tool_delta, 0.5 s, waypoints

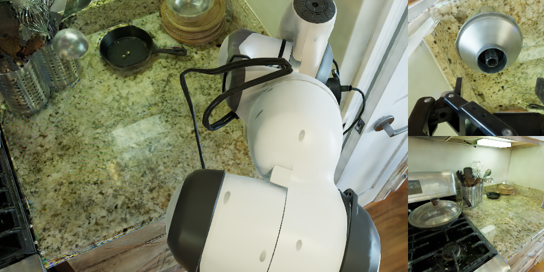R 167 903 678, -2 97 26, -99 1 -13, 87. Camera 1149, 0 86 52, 100 0 0

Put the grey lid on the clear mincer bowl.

done
